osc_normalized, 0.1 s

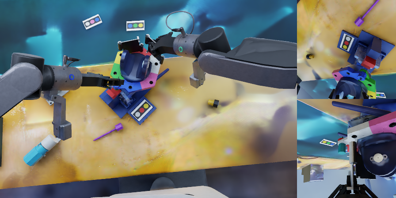R 501 -20 194, 50 54 -67, -63 76 14, 3. L 387 109 208, 21 -52 -83, 46 80 -39, 50. Camera 151 -13 854, 25 3 -97, -9 -99 -6

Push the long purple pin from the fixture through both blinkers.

[0.002, -0.003, 0.009, 0.000, 0.000, 0.000, 1.00, -0.055, 0.031, -0.035, 0.077, 0.014, -0.090, -0.43]
